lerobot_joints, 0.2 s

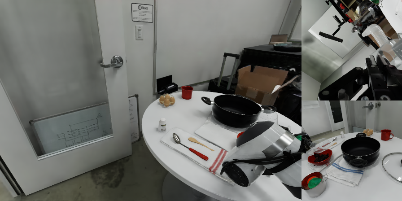R joints 56 58 -17 -108 -42 90 115, 412 54 156, 2 -100 -3, 69 3 -72, 5. Camera 329 714 500, 72 -53 -46, -59 -81 1
{"j1.pos": 56.2, "j2.pos": 58.2, "j3.pos": -16.6, "j4.pos": -108.2, "j5.pos": -42.5, "j6.pos": 89.5, "j7.pos": 114.8, "grip.pos": 6}

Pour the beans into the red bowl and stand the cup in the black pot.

{"j1.pos": 52.3, "j2.pos": 44.7, "j3.pos": -17.8, "j4.pos": -117.2, "j5.pos": -45.2, "j6.pos": 97.9, "j7.pos": 109.3, "grip.pos": 0}
